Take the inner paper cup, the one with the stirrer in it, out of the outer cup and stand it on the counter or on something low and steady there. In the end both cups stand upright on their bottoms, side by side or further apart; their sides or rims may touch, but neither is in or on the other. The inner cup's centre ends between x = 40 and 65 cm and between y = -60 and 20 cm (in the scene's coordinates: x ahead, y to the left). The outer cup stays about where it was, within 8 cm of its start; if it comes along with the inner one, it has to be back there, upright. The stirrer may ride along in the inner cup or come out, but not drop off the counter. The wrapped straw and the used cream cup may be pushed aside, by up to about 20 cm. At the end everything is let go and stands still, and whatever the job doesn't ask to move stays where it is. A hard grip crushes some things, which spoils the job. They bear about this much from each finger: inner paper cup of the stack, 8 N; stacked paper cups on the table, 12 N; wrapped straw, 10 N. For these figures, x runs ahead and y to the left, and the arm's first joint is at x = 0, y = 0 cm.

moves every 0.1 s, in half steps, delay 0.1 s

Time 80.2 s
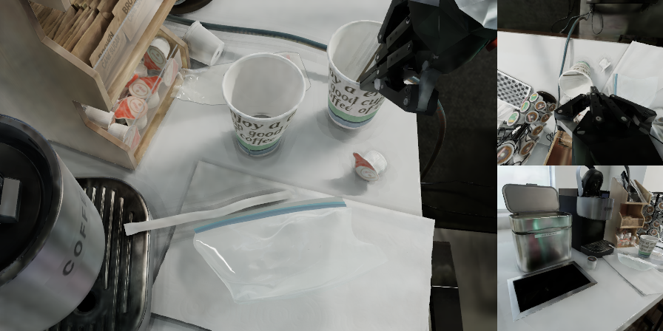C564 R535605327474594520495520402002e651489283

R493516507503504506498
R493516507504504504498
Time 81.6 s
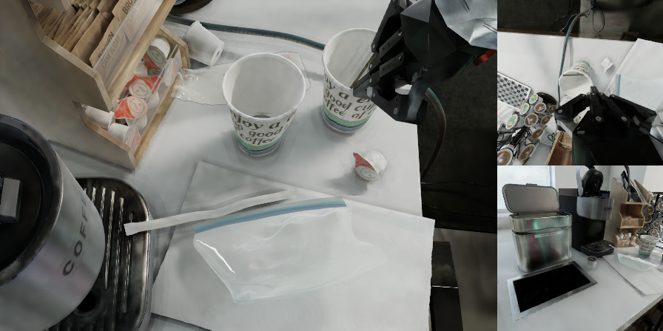C564 R535608328472594522493521402002e647489284

hold
R500500500500500500528
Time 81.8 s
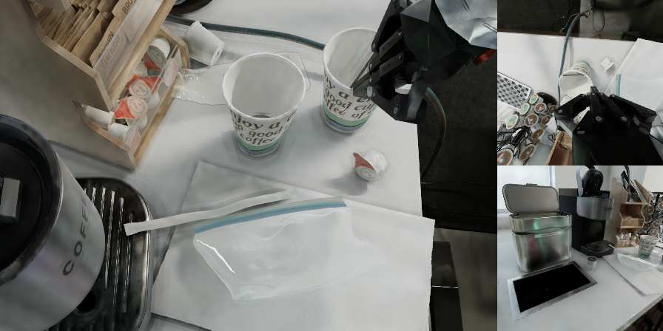C564 R535608328472594522493521402002e647489284

R500500500500500500528
R500500500500500500526
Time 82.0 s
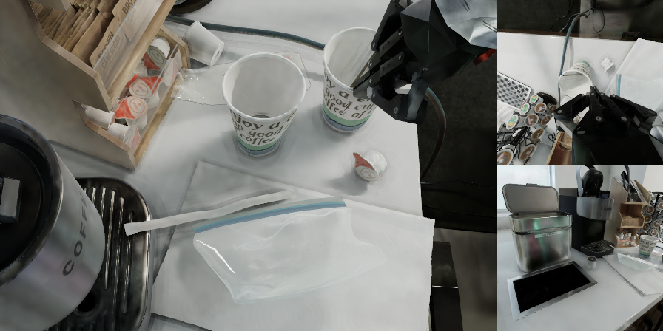C564 R535608328472594522493521402009e647489284

R500500500500500500516
R500500500500500500508
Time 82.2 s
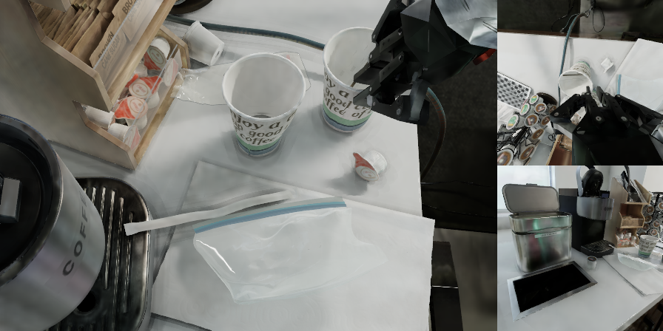C564 R535608328472594522493521402026e647489284

hold
hold
